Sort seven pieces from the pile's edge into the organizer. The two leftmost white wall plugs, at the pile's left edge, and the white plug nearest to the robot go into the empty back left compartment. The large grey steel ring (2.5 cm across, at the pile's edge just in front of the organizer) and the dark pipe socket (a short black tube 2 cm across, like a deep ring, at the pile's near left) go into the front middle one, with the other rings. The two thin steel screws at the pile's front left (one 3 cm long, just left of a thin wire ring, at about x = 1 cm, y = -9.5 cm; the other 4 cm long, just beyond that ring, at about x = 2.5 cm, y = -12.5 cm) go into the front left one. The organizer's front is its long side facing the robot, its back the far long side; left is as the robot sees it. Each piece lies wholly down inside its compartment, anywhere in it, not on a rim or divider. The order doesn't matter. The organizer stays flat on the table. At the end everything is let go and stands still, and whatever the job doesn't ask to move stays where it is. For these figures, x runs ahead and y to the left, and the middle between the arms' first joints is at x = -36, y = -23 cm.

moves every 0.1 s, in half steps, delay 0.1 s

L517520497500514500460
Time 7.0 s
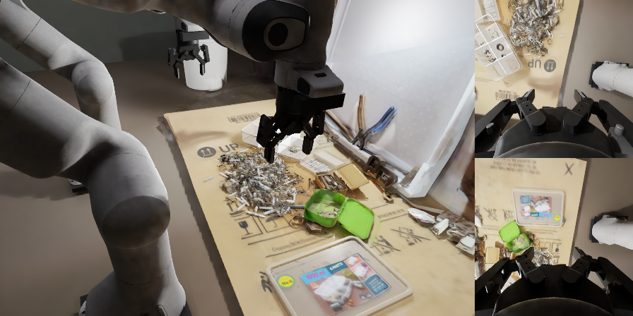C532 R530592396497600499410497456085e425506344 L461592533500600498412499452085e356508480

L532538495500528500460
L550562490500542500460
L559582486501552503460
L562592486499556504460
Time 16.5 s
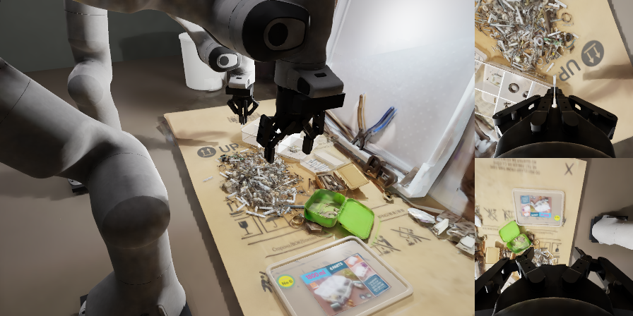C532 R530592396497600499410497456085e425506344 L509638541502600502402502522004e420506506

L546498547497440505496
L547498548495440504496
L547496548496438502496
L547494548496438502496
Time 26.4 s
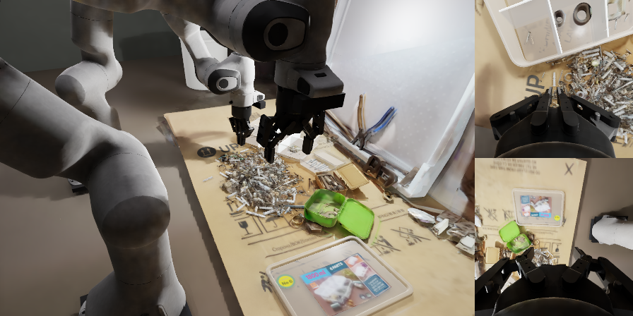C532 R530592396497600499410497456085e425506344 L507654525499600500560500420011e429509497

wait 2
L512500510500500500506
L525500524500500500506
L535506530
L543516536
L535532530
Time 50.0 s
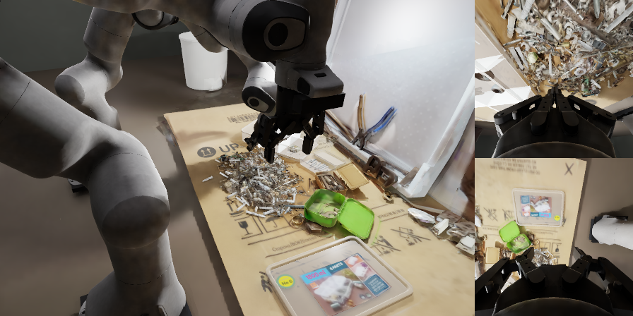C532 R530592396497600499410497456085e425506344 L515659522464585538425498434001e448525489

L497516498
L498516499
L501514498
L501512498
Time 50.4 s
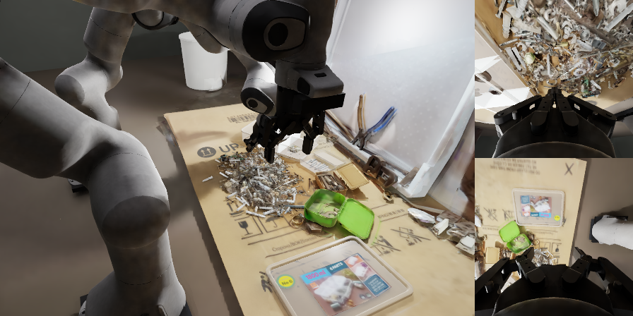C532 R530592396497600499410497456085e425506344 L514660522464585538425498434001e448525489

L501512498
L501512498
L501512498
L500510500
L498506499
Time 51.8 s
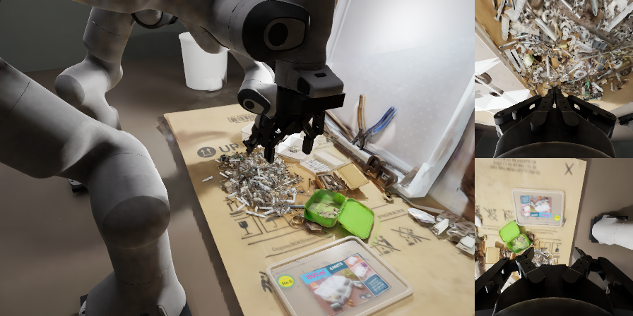C532 R530592396497600499410497456085e425506344 L514661522468587538424500435001e448524489

L486500503
L487498501
L489498502
L490496501
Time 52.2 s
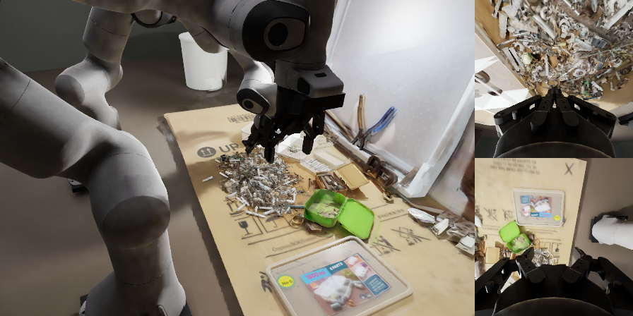C532 R530592396497600499410497456085e425506344 L514661522467587538424500435001e447524489

L493496500
L496494499
L498494499
L498492499
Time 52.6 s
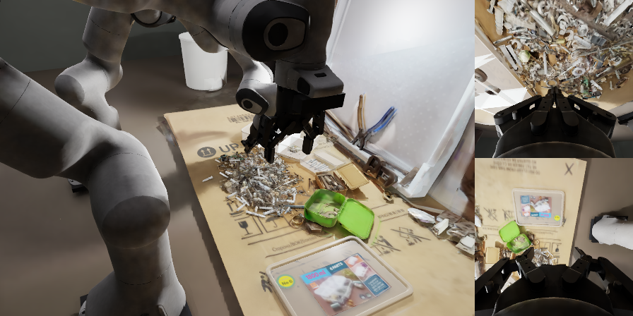C532 R530592396497600499410497456085e425506344 L513661522467586538424500435001e447524490

L500492500
L500490500
L500490500
L500488500
L501488498
L503486499
L503486499
L503484499
L512478501
L521470502
L527470503
L530472505
L531476504
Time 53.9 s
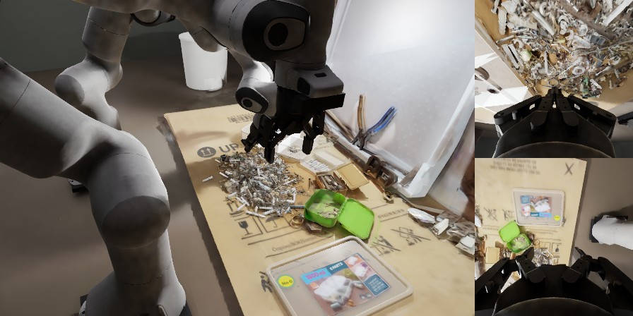C532 R530592396497600499410497456085e425506344 L513660522468587538424500435001e447523490

L528482504
L524484504
L519488503
L517490504
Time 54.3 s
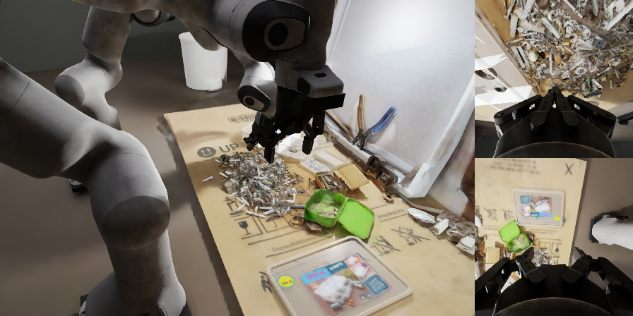C532 R530592396497600499410497456085e425506344 L515658523468587538424501435001e447523490

L515492503
L515492503
L515494503
L512498501
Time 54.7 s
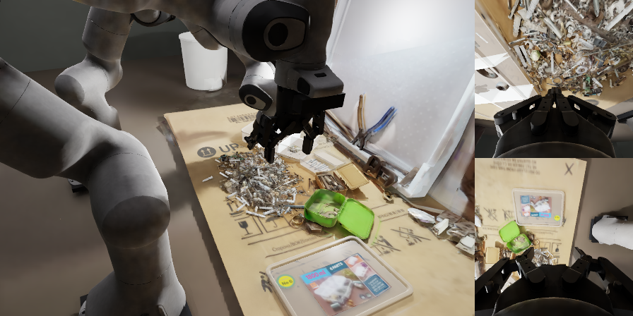C532 R530592396497600499410497456085e425506344 L516657523467586539424501435001e447523490

L507504500
L503506499
L499506497
L498502496
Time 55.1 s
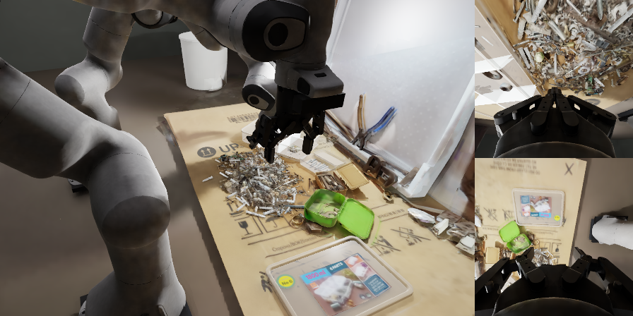C532 R530592396497600499410497456085e425506344 L518657523467586539424500435001e448524489

L498500496
L499498497
L499498497
L499498497
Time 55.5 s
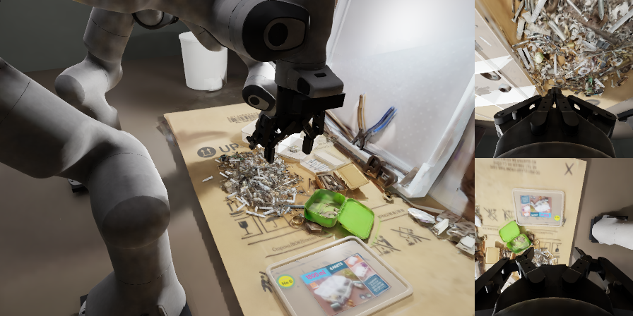C532 R530592396497600499410497456085e425506344 L517658523466586539424499435001e448525490

L499498497
L498496499
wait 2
L498502499500500500514
L499508497500500500513
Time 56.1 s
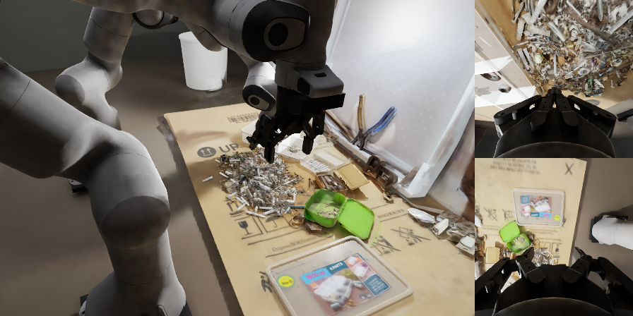C532 R530592396497600499410497456085e425506344 L517658523466586538424499435002e448525490

L499512497500500500511
L501518498
L500520500
L499524502
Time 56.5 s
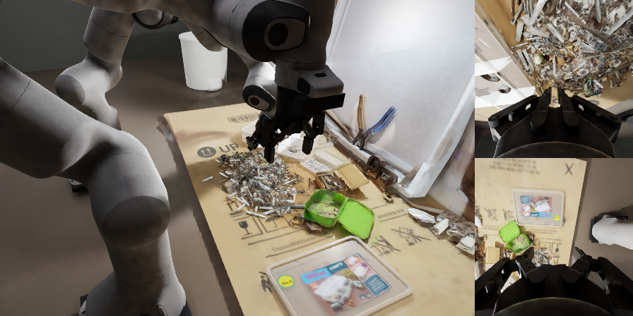C532 R530592396497600499410497456085e425506344 L517658523466586538424499435014e448525490

L502524501
L502524501
L504522501
L506522502
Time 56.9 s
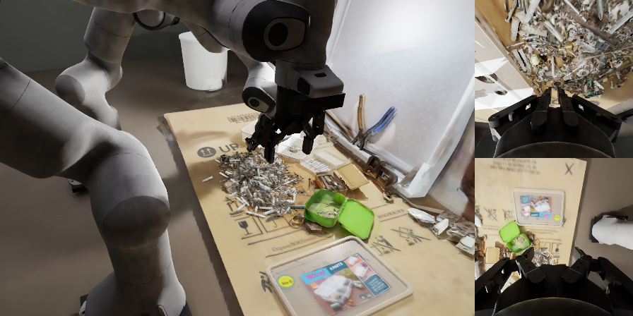C532 R530592396497600499410497456085e425506344 L516659523465586538424498435014e449525490

L509520501
L509518501
L509516501
L512514501
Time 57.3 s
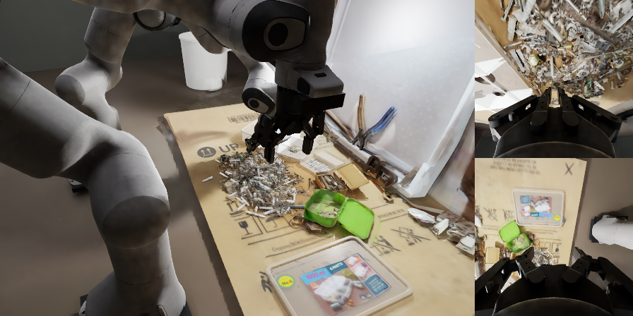C532 R530592396497600499410497456085e425506344 L516660523465585538424498435014e449526490

L512514501
L509514501
L506510502
L502506501
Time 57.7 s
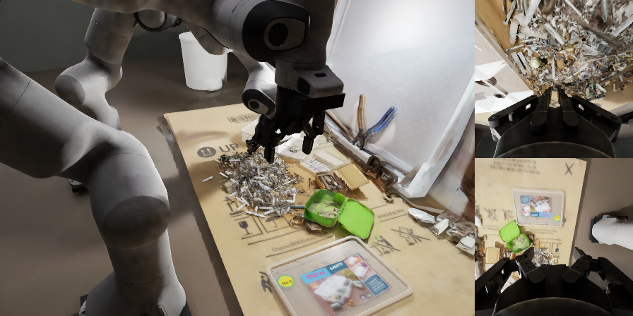C532 R530592396497600499410497456085e425506344 L517662523466586538424498435014e450526490

hold
hold
hold
L500500500501498498485
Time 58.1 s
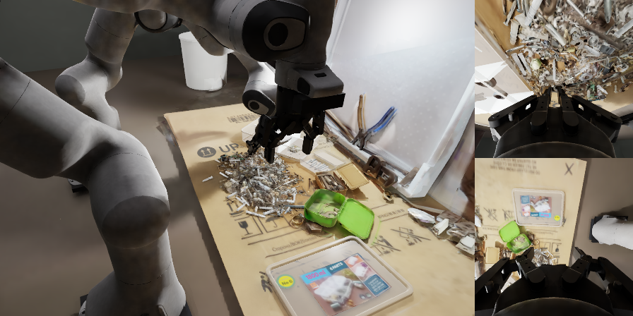C532 R530592396497600499410497456085e425506344 L517662523466586538424499435014e450527490

L500500500501500498485
L500500500500500500488
L497500501500500500495
L497500501500500500495
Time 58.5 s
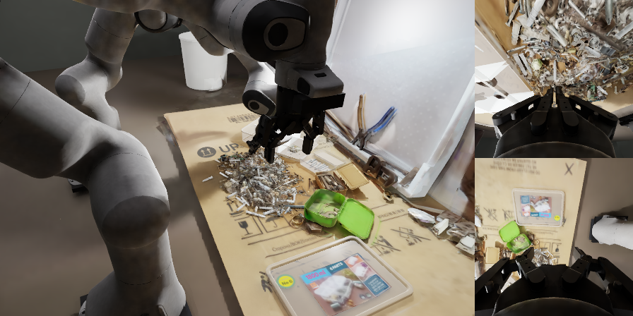C532 R530592396497600499410497456085e425506344 L518662523466586538424500435005e450527490

L497500501500500500495
L499498504
L500496507
L499490509
L499482512
L501456510
L501430510
L508400510492496494495
L513376513483492486495
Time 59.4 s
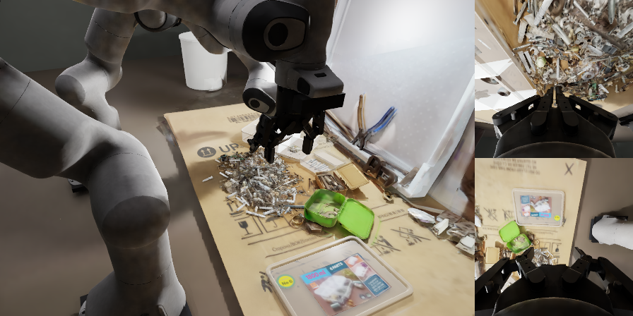C532 R530592396497600499410497456085e425506344 L519659524468587538425501434005e449525490

L525374524473486480495
L533382536466484475495
L541410546465484472495
L555436548465486470495
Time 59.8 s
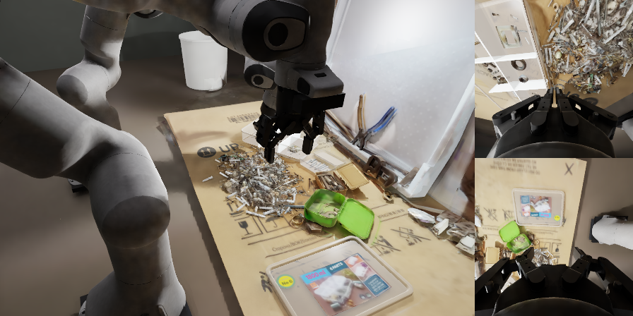C532 R530592396497600499410497456085e425506344 L525644527476594525431502427005e442519495

L544462531475492476495
L551480529475492476495
L562488526474492473495
L554490519478494478495
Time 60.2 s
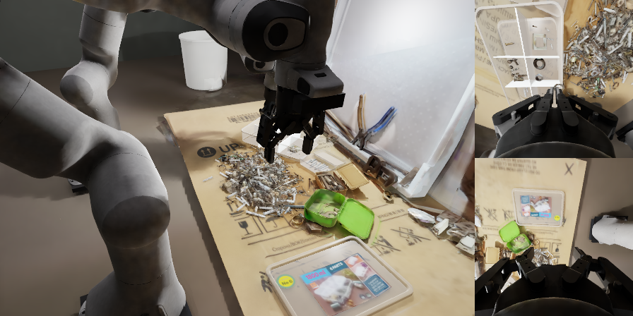C532 R530592396497600499410497456085e425506344 L533638535488599510439501421005e440517501

L546518521485498483495
L539544516489500488495
L525566502491502492495
L513574494493504496495
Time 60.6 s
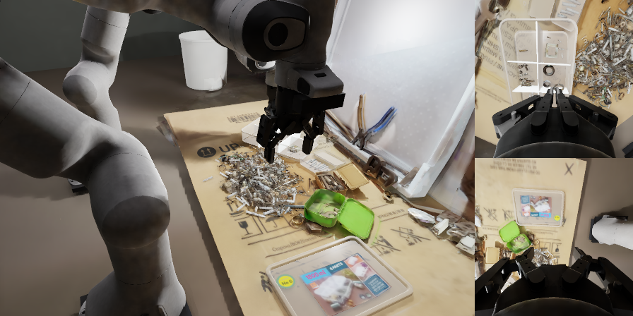C532 R530592396497600499410497456085e425506344 L539641539498600503443501418005e442519505

L508554491497506498495
L502542489497506498495
L501532488497506498495
L499522490497506498495
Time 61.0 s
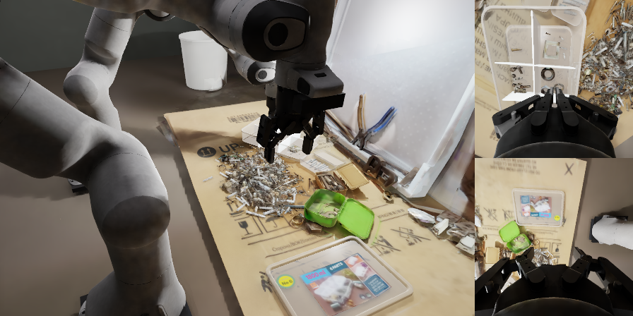C532 R530592396497600499410497456085e425506344 L540651538498600502443500418005e446523506

L497522491497506498495
L494520491497506498495
L492520490498506499495
L491514492498506499495
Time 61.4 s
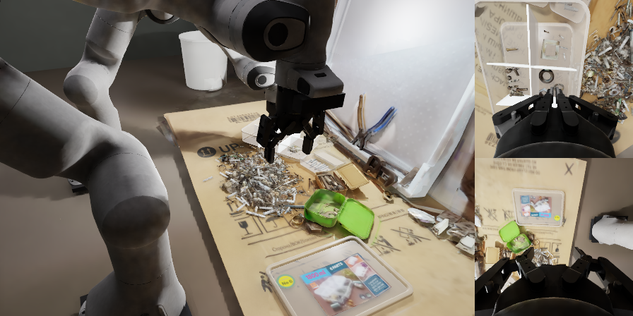C532 R530592396497600499410497456085e425506344 L540655538498600502443500418005e448525506

L492512490498506499495
L494512491497506498495
L492512490497506498495
L492512490497506498495
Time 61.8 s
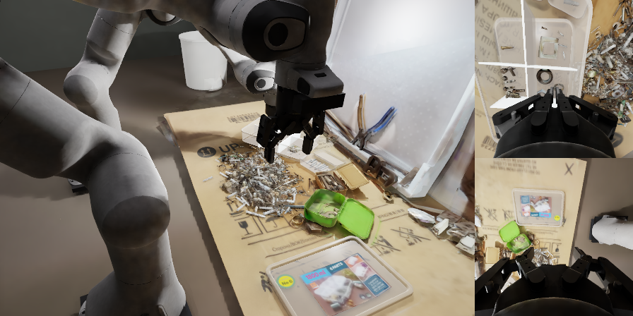C532 R530592396497600499410497456085e425506344 L539658537498600502443501418005e449526506

L494508491497506498495
L496502492498506499495
L497496493498506499495
L497496493498506499495
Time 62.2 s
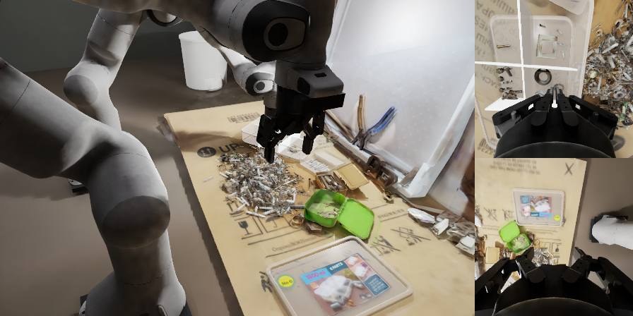C532 R530592396497600499410497456085e425506344 L538660537499600502443501418005e449527506

L497496493498506499495
L497496493498506499495
L497496493498506499495
L496496495
L496496495
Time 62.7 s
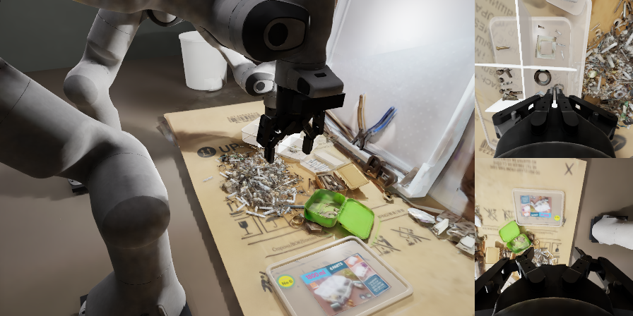C532 R530592396497600499410497456085e425506344 L539660537499600502442501419005e449527506

L496496495
L495496497
L495496497
L497496498
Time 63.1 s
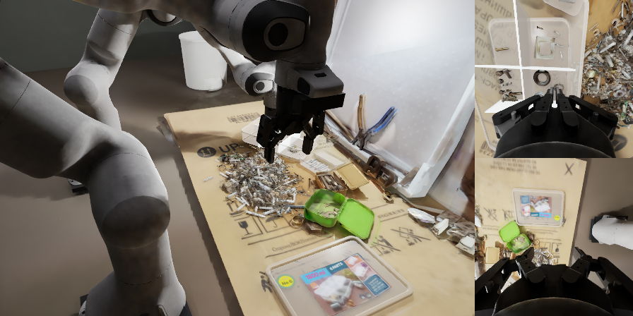C532 R530592396497600499410497456085e425506344 L538660536499600501441501419005e449526506

L497496501
L499496502
L501496503
L501496503
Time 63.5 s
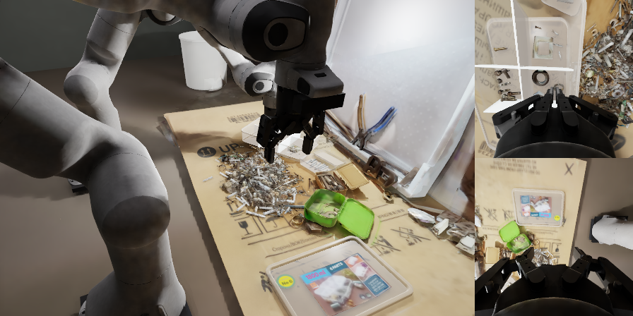C532 R530592396497600499410497456085e425506344 L538660536499600501441500419005e449526506

hold
hold
hold
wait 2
L499500502499500502514
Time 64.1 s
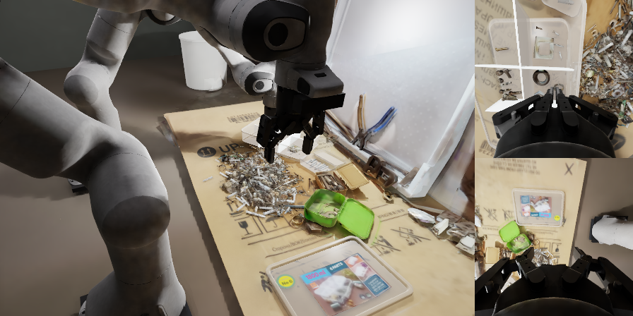C532 R530592396497600499410497456085e425506344 L538659536499600501441500419005e449526506

L499500502499500502506
L499500502499500502505
hold
hold
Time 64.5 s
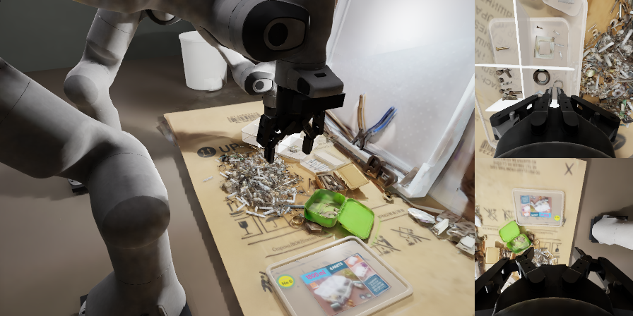C532 R530592396497600499410497456085e425506344 L538659536499600501441500419011e449526506

hold
hold
hold
hold
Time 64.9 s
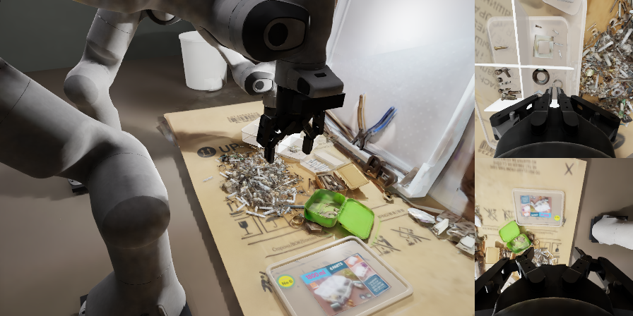C532 R530592396497600499410497456085e425506344 L538659536499600501441500419011e449526506

L504498501
L504498501
L503474499
L503450499
L498408499500496500500
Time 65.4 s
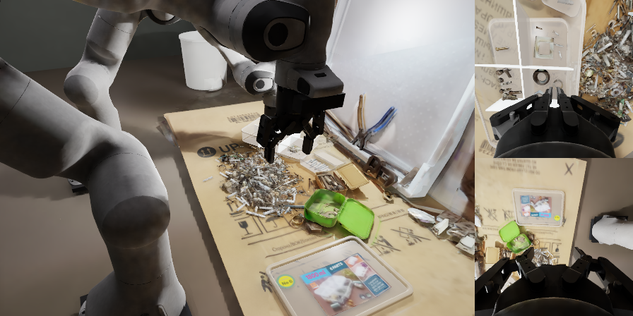C532 R530592396497600499410497456085e425506344 L538658536499600500441499419011e448525506

L496376499501492498500
L473376482503476499500
L450388462504460501500
L427434444506454502500
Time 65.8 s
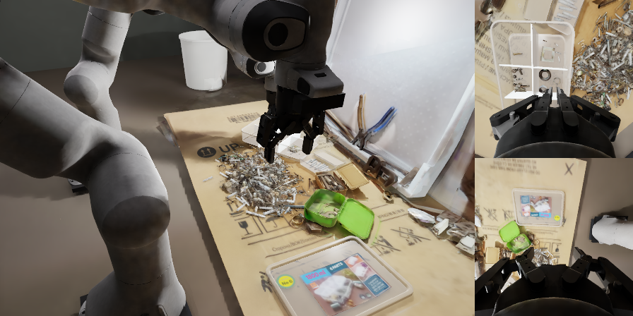C532 R530592396497600499410497456085e425506344 L538639534500600498448498415011e440518504

L411474432505454503500
L410500436505460503500
L412512442506460502500
L417514445508460498500
